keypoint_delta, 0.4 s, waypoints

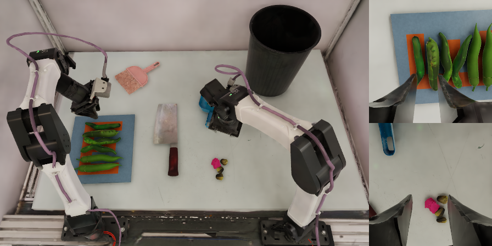R 116 862 479, 12 91 39, 94 1 -34, 45. L -308 819 531, 57 82 -2, -1 -1 -100, 26. Camera 968, -2 86 51, 100 2 0

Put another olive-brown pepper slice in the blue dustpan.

R495542408488513469496511464 L500500500500500495501500504
